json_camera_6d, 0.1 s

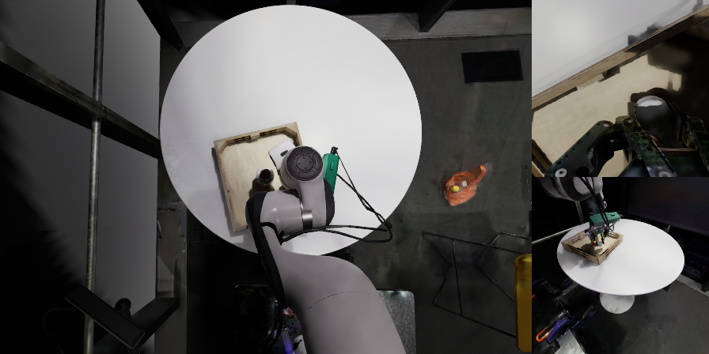R 79 18 854, 2 13 99, -25 96 -12, 38. Camera 910, 0 -14 -99
{"arm": {"position": [0.079, 0.018, 0.854], "rotation": [0.969, 0.241, -0.050, -0.245, 0.962, -0.123], "gripper": 0.038}}

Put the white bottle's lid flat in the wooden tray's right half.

{"arm": {"position": [0.079, 0.020, 0.875], "rotation": [0.968, 0.249, -0.042, -0.252, 0.959, -0.130], "gripper": 0.000}}
